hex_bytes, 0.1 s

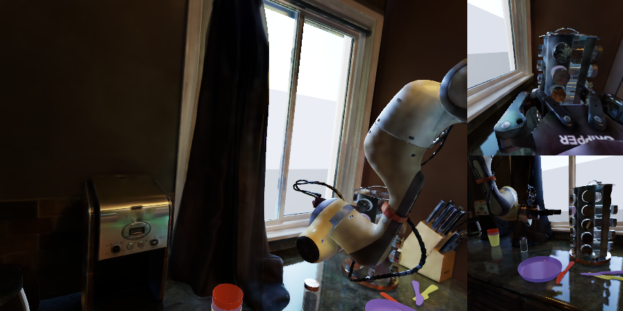R 449 293 841, 70 4 72, 72 -1 -70, 67. Camera 525, 1 10 100, 100 -8 0

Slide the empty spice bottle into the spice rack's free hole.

8008008068008008003E7
